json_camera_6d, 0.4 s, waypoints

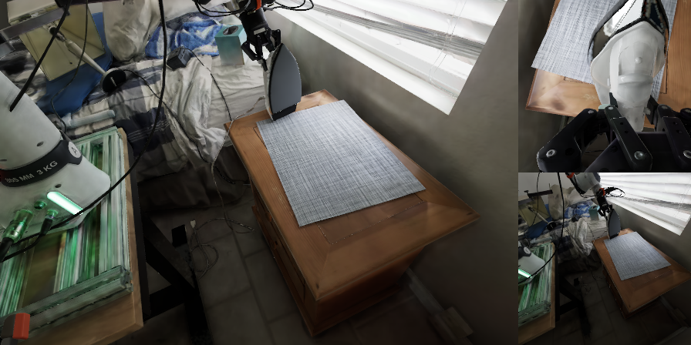R 38 -346 817, 39 88 27, -86 45 -24, 37. Camera 815, -12 -67 -74
{"arm": {"position": [0.038, -0.346, 0.817], "rotation": [0.339, 0.136, -0.931, -0.856, 0.454, -0.245], "gripper": 0.037}}

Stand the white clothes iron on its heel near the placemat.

{"arm": {"position": [0.029, -0.349, 0.837], "rotation": [0.326, 0.099, -0.940, -0.863, 0.437, -0.253], "gripper": 0.000}}
